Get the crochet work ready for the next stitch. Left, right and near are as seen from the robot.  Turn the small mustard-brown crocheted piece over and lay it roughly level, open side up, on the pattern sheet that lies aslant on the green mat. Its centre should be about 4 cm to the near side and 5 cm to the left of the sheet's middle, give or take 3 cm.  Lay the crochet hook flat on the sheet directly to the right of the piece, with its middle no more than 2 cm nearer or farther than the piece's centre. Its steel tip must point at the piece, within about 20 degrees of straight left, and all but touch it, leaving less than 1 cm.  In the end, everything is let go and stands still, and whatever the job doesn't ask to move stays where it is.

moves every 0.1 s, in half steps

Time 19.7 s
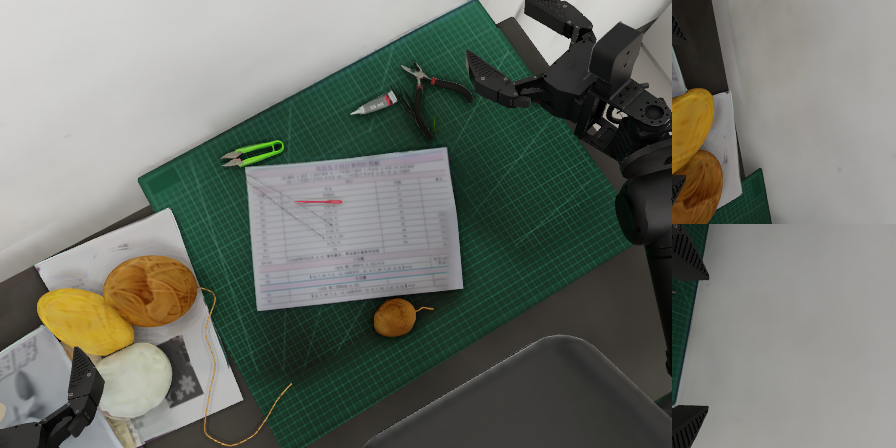C576 R551695367436528571574500567108e610683235 L412698260482559578597498524108e474680148

R493504478502486494494
R484506457505472486494
R487514449504468483489e583462507
R487516446503468482491e584458513
R488520445504466481488
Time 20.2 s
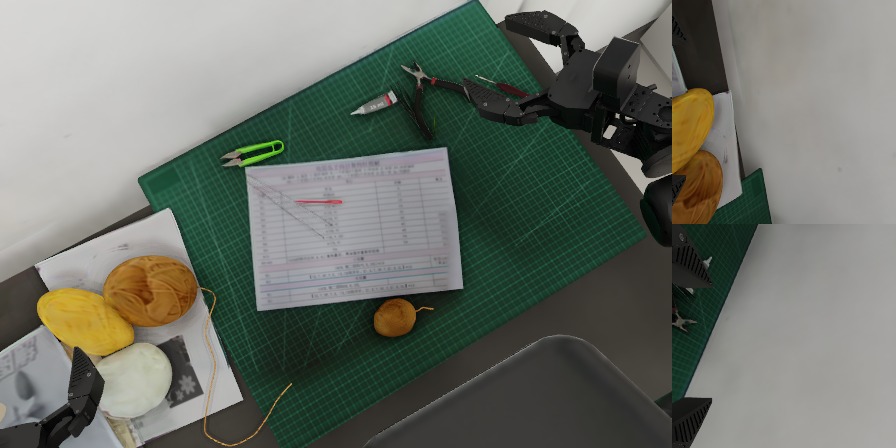C576 R547696356423534554554489583097e623677237 L412698260482559578597498524108e474680148

R483514444504466483491
R487516446503468482488
R487514446504466483492
R485512448504466483495
R485516448506468482500
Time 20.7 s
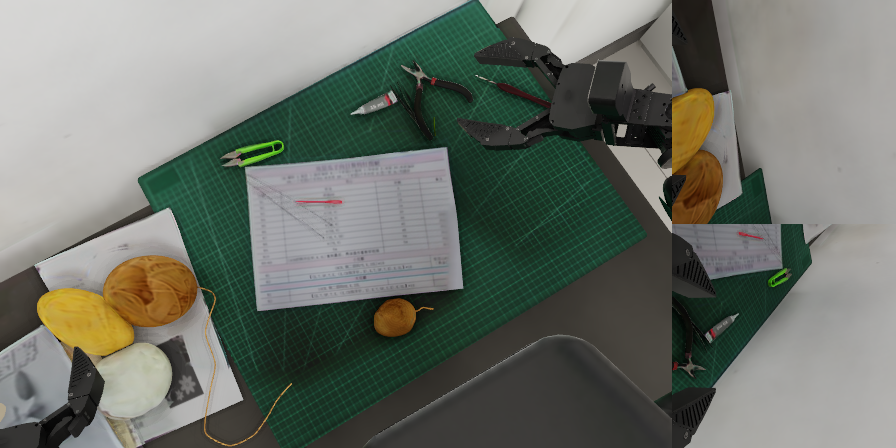C576 R543699344416543533527480594085e633670240 L412698260482559578597498524108e474680148

R484512447506468482500
R483512444504466483500
R482510446504466483500
R484512447504466483500
R484510447504466483500
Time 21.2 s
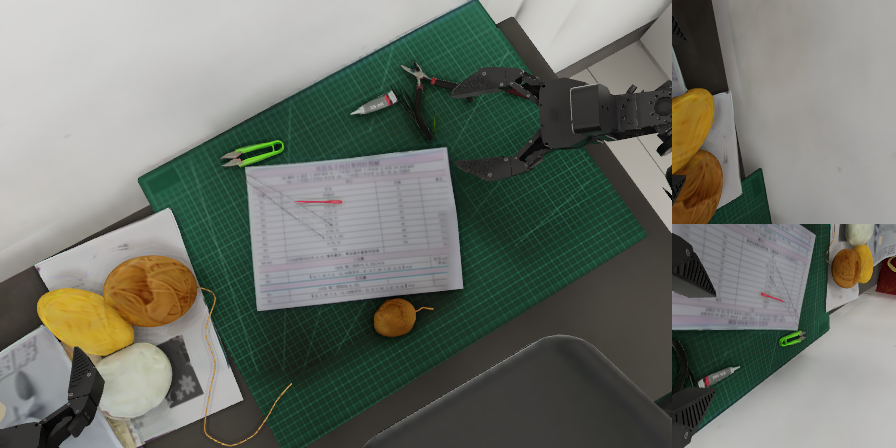C576 R539702329418556507491474596085e640663249 L412698260482559578597498524108e474680148

R484510447504466483500
R482508446506466485500
R483508448506466485500
R484508447506466485500
R483506448506466485500
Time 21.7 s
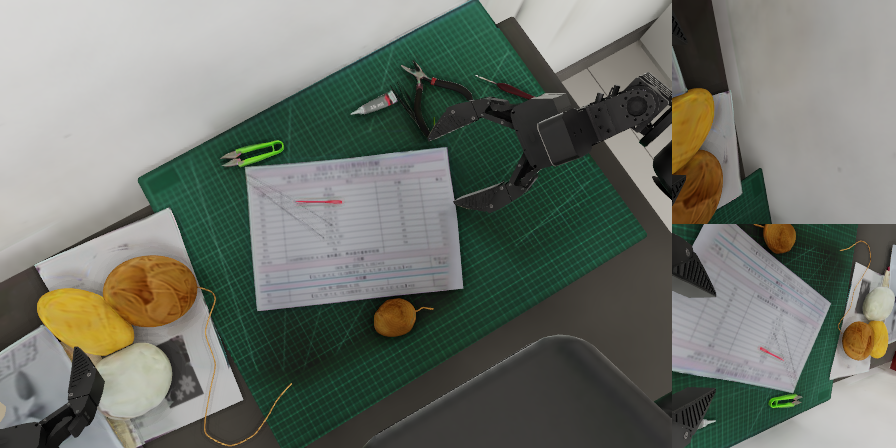C576 R535705315428568486459474587085e643657260 L412698260482559578597498524108e474680148

R481506447504466483500
R481506447506464485500
R483508448506464485500
R483508448506466485500
R483506448506466485500
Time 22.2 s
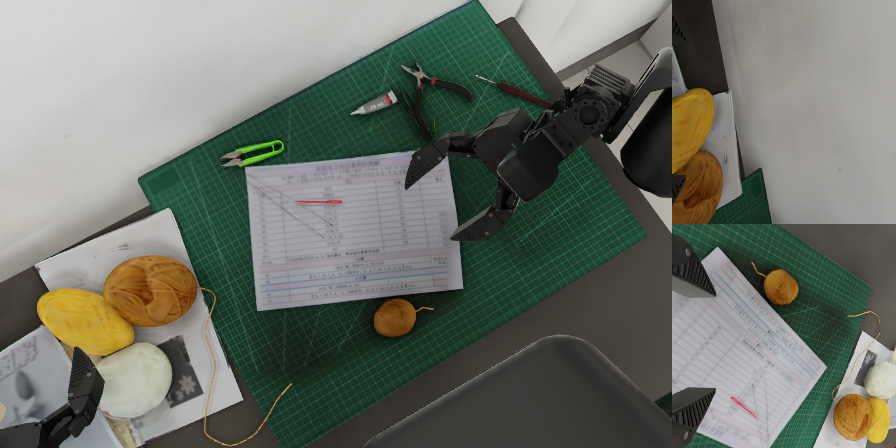C576 R531707301446579470431479569085e641652274 L412698260482559578597498524108e474680148

R483506448505466486500
R481506450505466486500
R481504450506466485500
R479502451506466485500
R477502449505466486500
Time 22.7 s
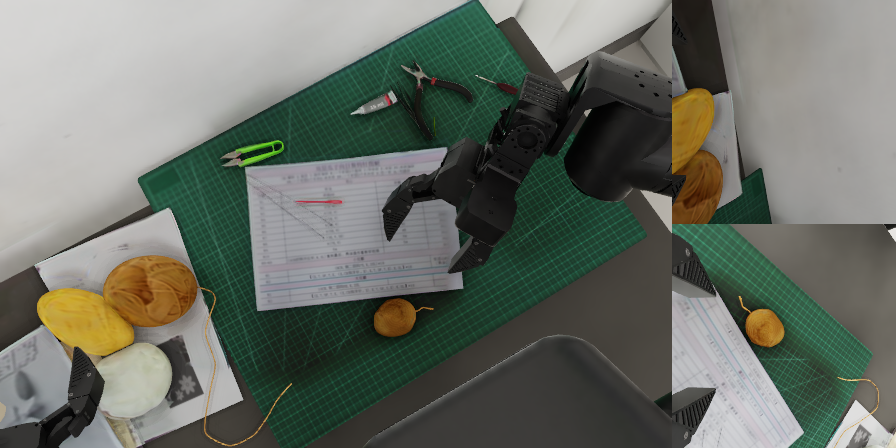C576 R528710288470587460411489543085e632655285 L412698260482559578597498524108e474680148

R482500470503480495500
R484500474503482495500e472502529
R489504470504478491500e465500536
R489502470504478491500
R490500483502488497500
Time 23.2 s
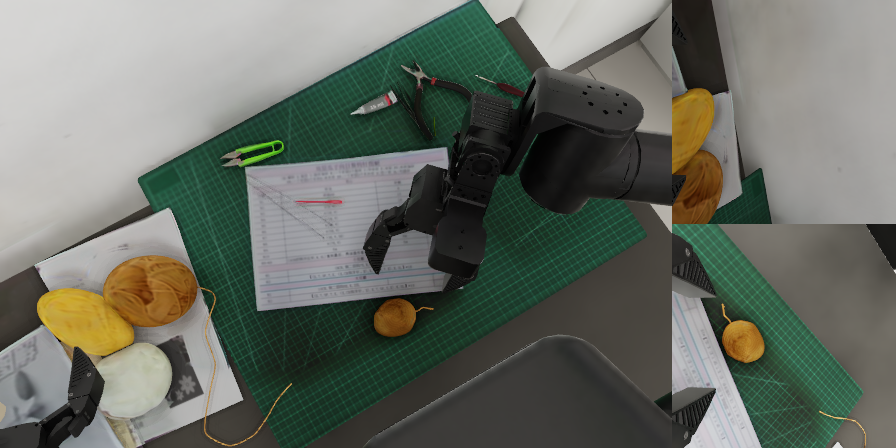C576 R525711280484589458404495527085e623658292 L412698260482559578597498524108e474680148

R490500486501490498500
R493502485501490496500e480486528
R492500484501490496500e481480533
R499502492503490495500
R496502488503490495500
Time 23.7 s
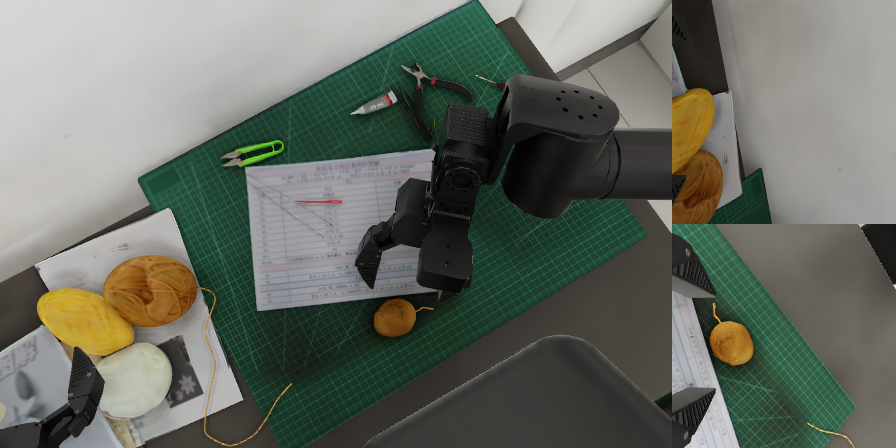C576 R524711277491590458402498518085e619657296 L412698260482559578597498524108e474680148

R495502487501490496500
R494500488500492497500e482484526
R496500495e491478523
hold
hold
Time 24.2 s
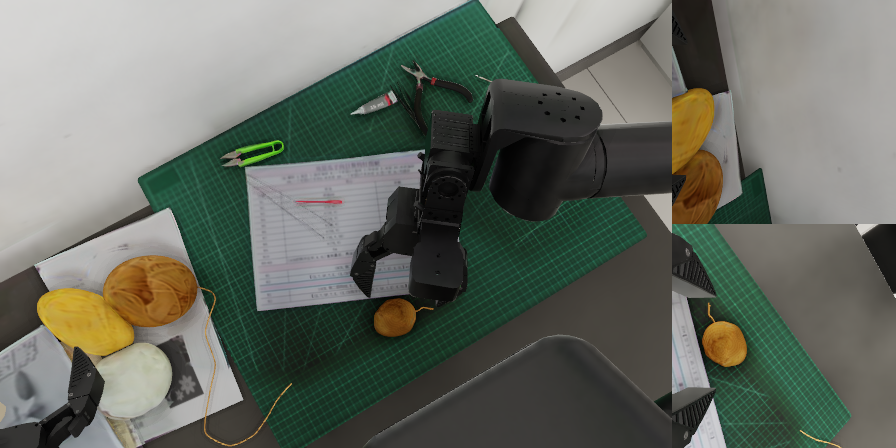C576 R523712275494590458401500514085e616655299 L412698260482559578597498524108e474680148

hold
hold
R497516490
R496532482
R497544473
R498548472e493504500
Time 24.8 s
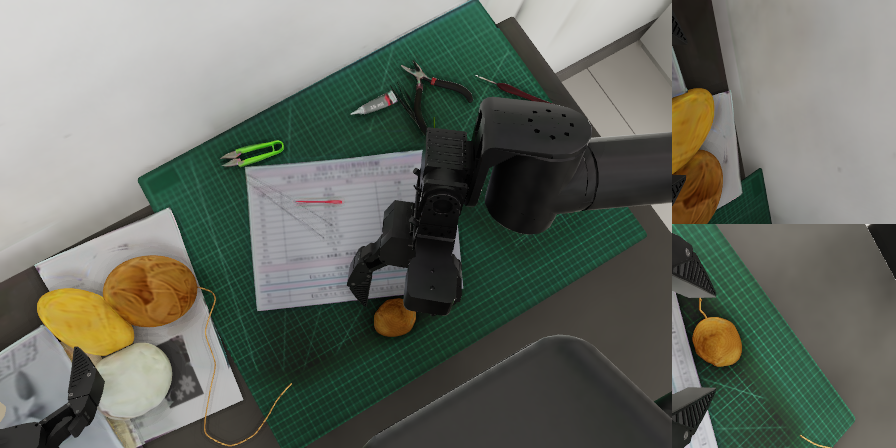C576 R522717273494591458401500515085e616657298 L412698260482559578597498524108e474680148

R498542474e492500504
R499534484 Le491490489
R497524490 Le489490485
R497516490 L496504495
R500512493
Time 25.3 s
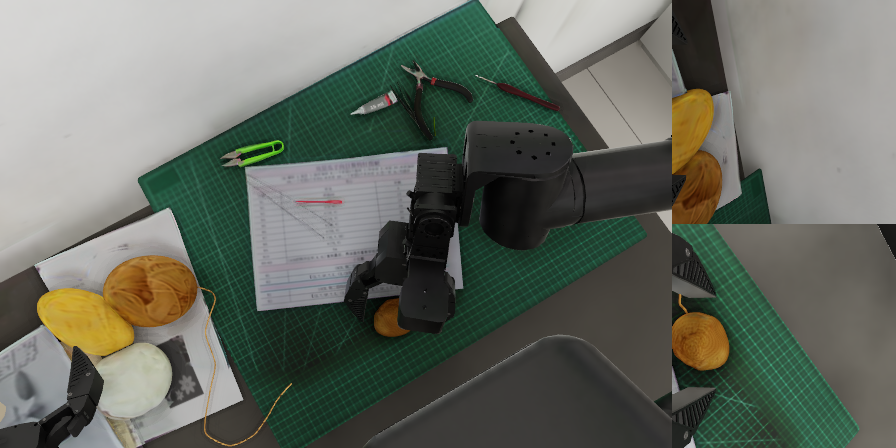C576 R522724268494591458401500514085e614658298 L412698260482559578597498524108e472679147

R501508496
R500504497500500500460e497492508
R500502497500500500460e497490510
R502502501501498498460
R500500500501498498460 Le491490489
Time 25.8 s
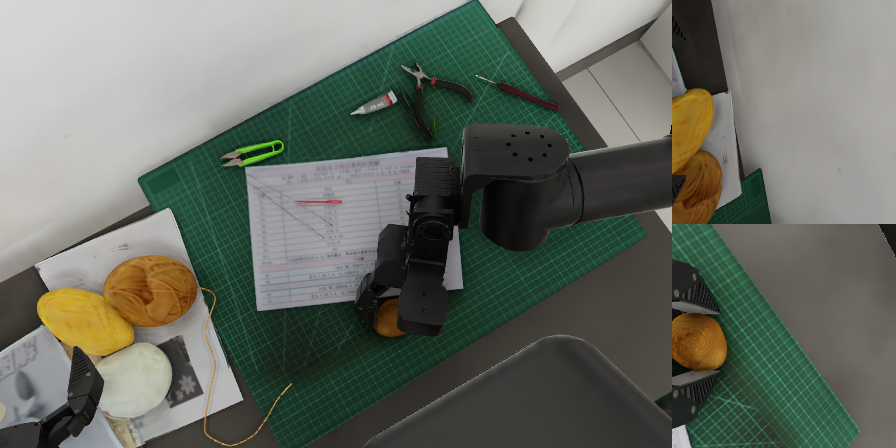C576 R522725268495591458401500514055e614657299 L412698260482559579597498524108e472679147

R500500500500500500460 Le491490489
R500502500500500500460
R502494501500500500460
R500484500
R498448506496504502490 L530476516503502485494
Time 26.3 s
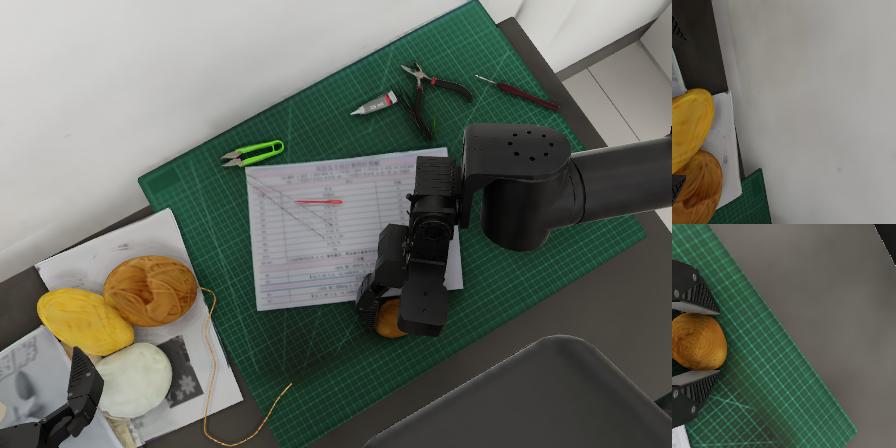C576 R522722267494590457401501514055e615656299 L413698260484560578597495524108e470678147

R494416513493508507490 L555452529505504472494
R486416530488516514490 L559428542509504470489
R483430534481522516490 L556426542509502470491
R487452535481522516490 L550430540510502475488e429498538
R491466533482520514490 L541440529506500475492e423482512
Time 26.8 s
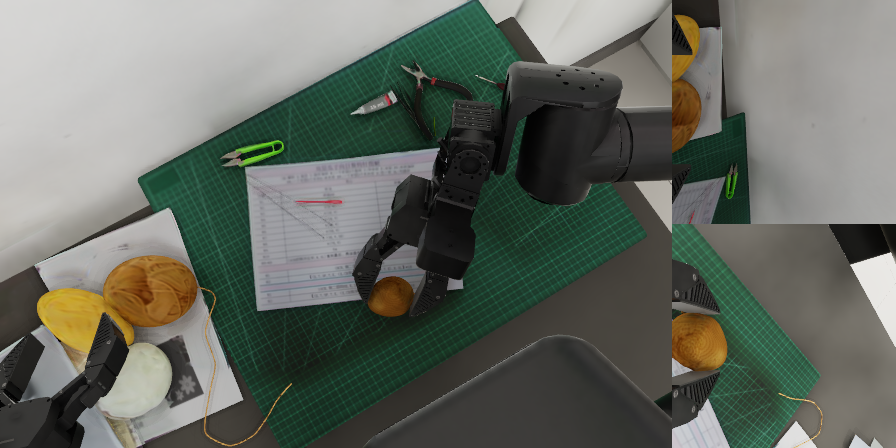C576 R518704273476581446405491530055e622649300 L429687268502558581593470520094e462683159

R495478524487514508490 L538446522504502473495e432478503
R492478526486516510490 L548440526505502469492e434472493
R489470526482518514490 L552438530505502465493e440462474
R497482525487514508490 L541458522504502471495e454462468
R493478524486516510490 L539484518500502473500
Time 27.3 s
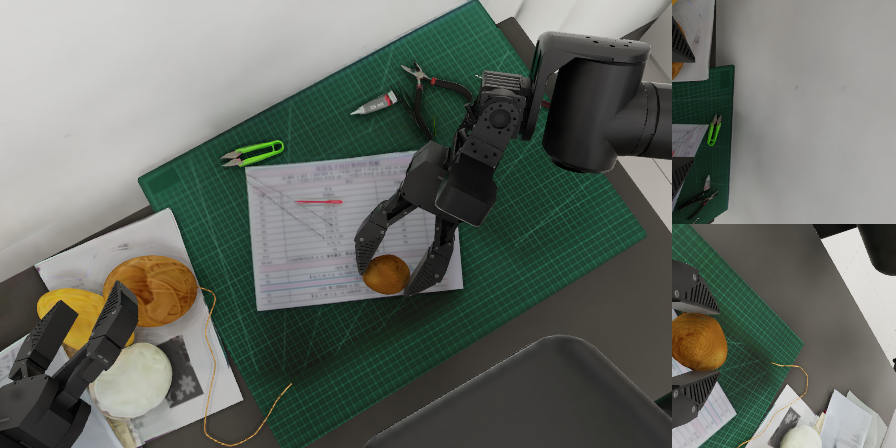C576 R516697279460569440411487544055e628645298 L439674274516552584584448516085e450677156

R488466528480520515490 L553482523502504470500
R489464536477522515490 L558484526504506466500
R489466536477524515490 L555486527504504466500e496496495
R490466535480524515490 L554488528504504466500e501500498
R491466533478522514490 L557494523504506466500
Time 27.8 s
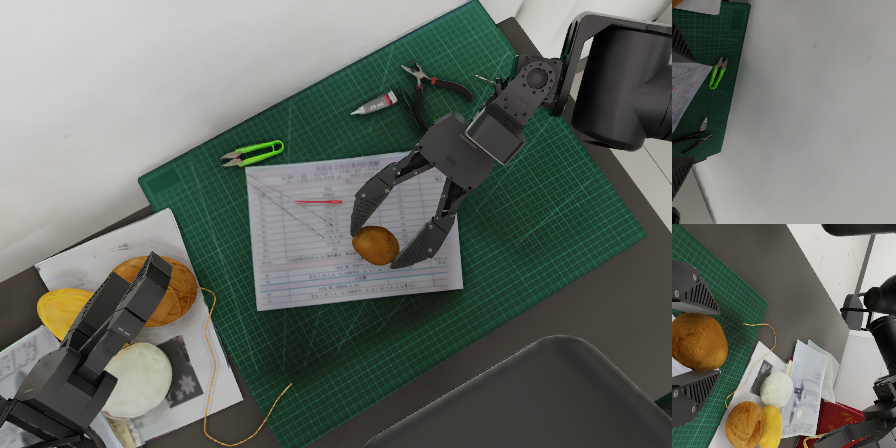C576 R512687287439549438424486564055e633642295 L453670281534540585565425510085e449677156

R489466534477522515490 L556494525504506466500
R489466534477524515490 L555488527505504465500
R489466534477524515490 L552484530505504465500
R490468532478522517490 L554486528505506465500
R490466532477522515490 L551484529507506466500
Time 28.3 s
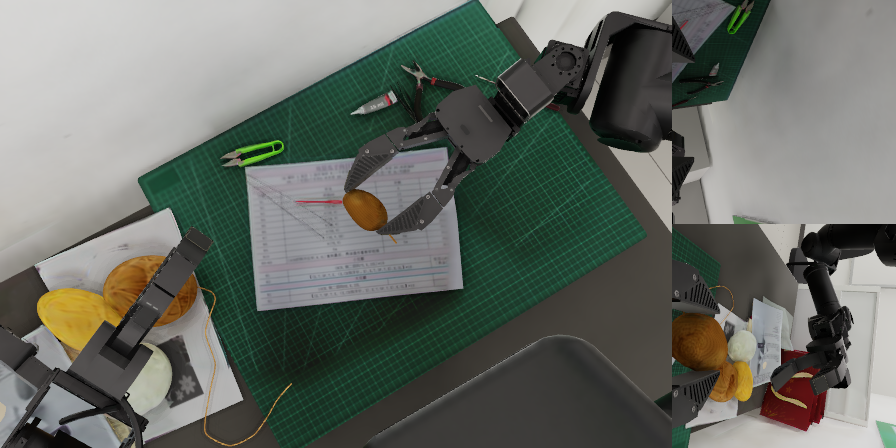C576 R508676296420524445442490581055e636641292 L467668288548524585538408504085e456682160

R489466534477522515490 L551484529507504466500
R489466534478522517490 L554484528504504466500
R490466532477522515490 L554484528505504465500
R488466531477522515490 L552484530507504466500
R488464531477522515490 L551484529506506467500e524510515
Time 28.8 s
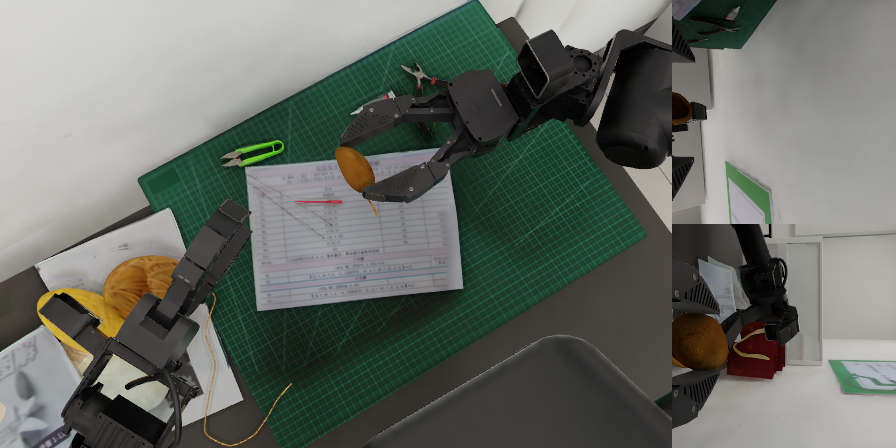C576 R505666305408501461461501592055e638642290 L481664295554503584508400498085e467687165

R492480514486512510490 L530488516504504481500e496500502
R495482511489510509490 L528494512502504484500
R492474519485512511490 L533492516502502480500
R491478516486512510490 L534490517503502478500
R494486508493508507490 L517494510502502487500e487498498
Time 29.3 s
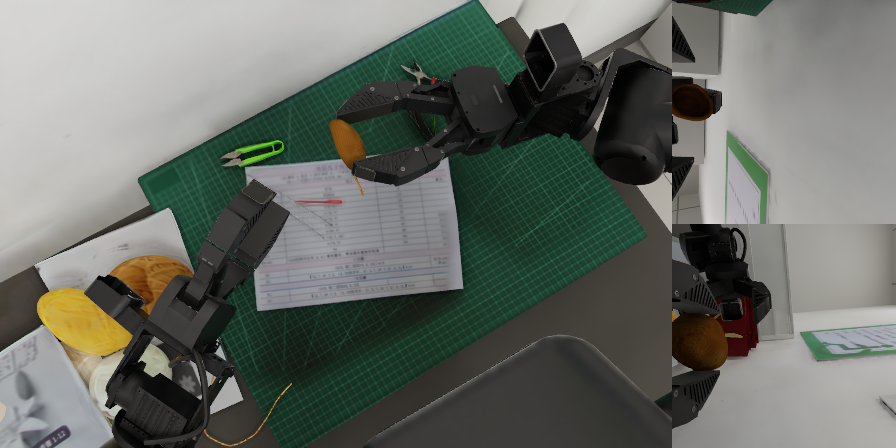C576 R503661310405490471470509595055e638644288 L488662299556491583492400495085e471688167

R497488505494506505490 L511498508500502490500e475494494
R496488509491506506490 L517500507501504491500
R496488509493506507490 L520494507503504490500
R495490507494506505490 L513494509501502491500
R495490507495506504490 L511492508501500491500e487498501
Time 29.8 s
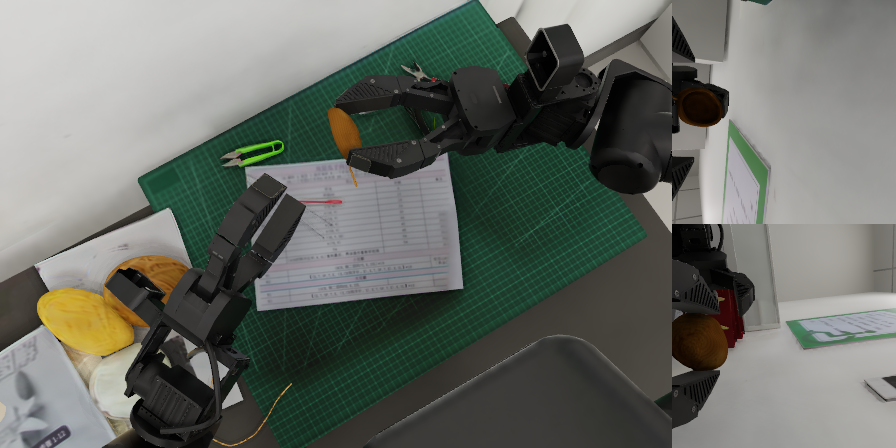C576 R502658312404484478475513596055e638646287 L491662301556485582482402494085e469688167

R497488505495504504490 L511492508501500491500e482496497
R498488506494504505490 L515496506502502494500
R497492505495504504490 L511496505
R497496500 L504496505
L500494503e489498502
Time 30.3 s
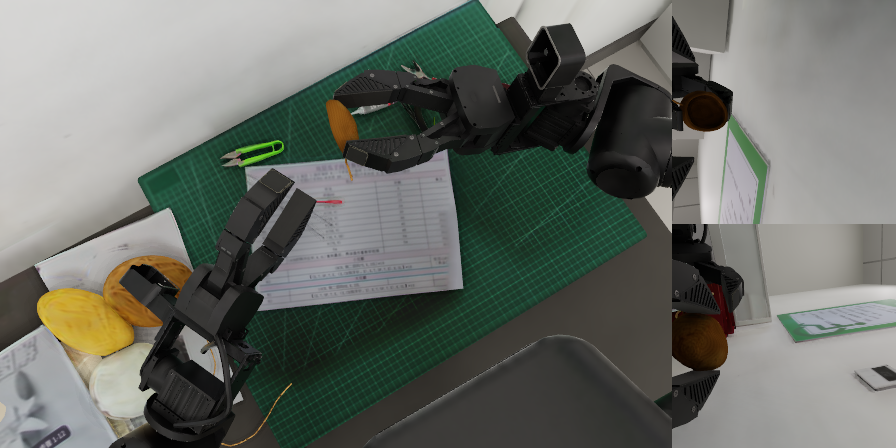C576 R501656313404481481478516596055e637647287 L494661302555482582478403493085e468688167

L499496502e487498501
hold
L499496502
L499496502
hold
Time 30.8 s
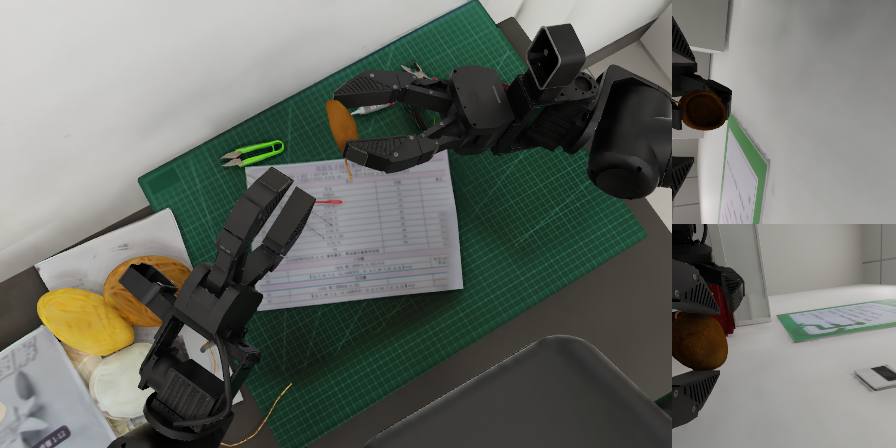C576 R501656313404480481478516596055e637647286 L494661302555482581478403493085e467688168

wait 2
L512494518
L525490535
L533484543
L534486546e493508544
L530486541e482504539
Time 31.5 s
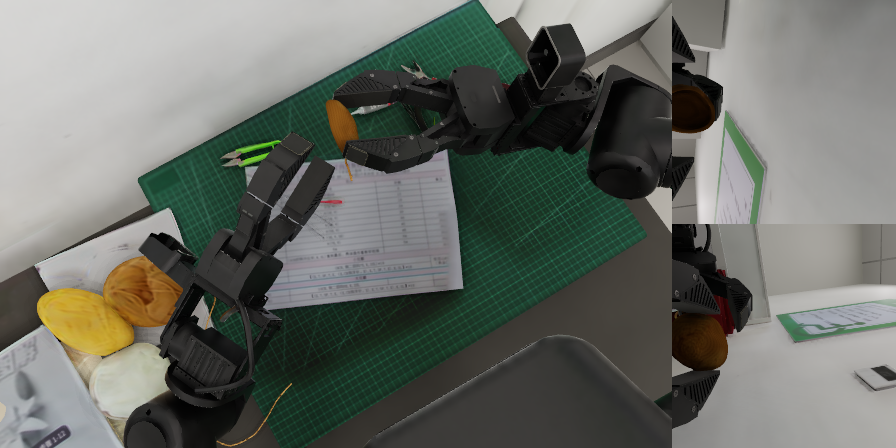C576 R501656313404480481478516596055e637647286 L499659310555482582478403493085e468690175

L529490532
L518494523
L513494516
L506498512e477496508
L505498506e469494505
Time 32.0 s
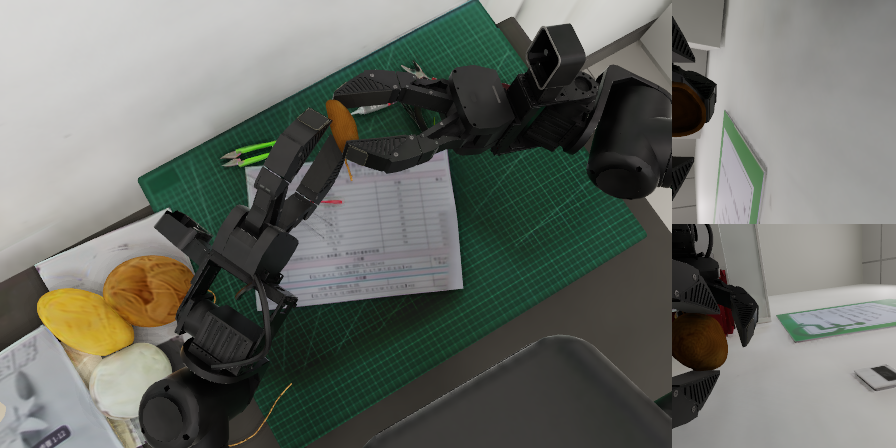C576 R501656313404480481478516596055e637647286 L503658316555482582478403493085e466690180

L503500502500502500460
L503496500501502498460
L500500500500500500460
L501500498500500500460
L501500498500500500460e487496498
